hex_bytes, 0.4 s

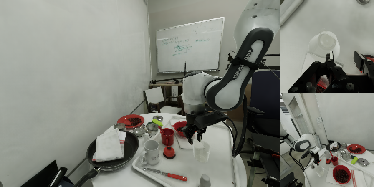R 248 393 491, 8 100 3, -96 9 -26, 43. Camera 527, -2 25 97, 100 7 0

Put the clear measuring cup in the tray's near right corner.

8067F6A137F681B7FEA64
